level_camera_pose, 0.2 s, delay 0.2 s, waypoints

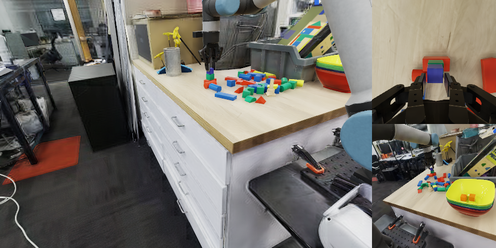R 108 210 953, 0 100 0, 82 0 57, 31. Camera 303, -3 47 88, 100 6 0
R527552488500600500582500557031

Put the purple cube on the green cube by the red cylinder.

R527549488500600500582500558042
